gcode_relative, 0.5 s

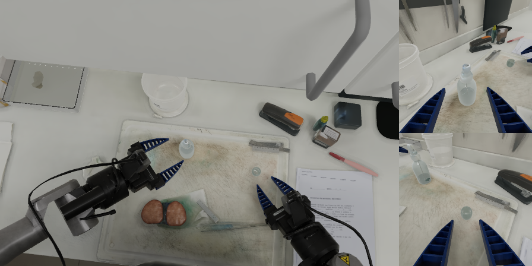R 327 -189 52, 74 53 -43, 58 -81 0, 43. L 378 79 96, 62 -73 -28, -76 -65 0, 70. Camera 161 -22 986, 30 3 -95, 12 -99 0

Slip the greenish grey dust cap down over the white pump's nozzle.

T1 G91 G1 X13.2 Y8.3 Z-11.7 A0.0 B0.0 C0.0 S42.1
T2 G91 G1 X6.5 Y-6.9 Z-22.4 A0.0 B0.0 C0.0 S69.6
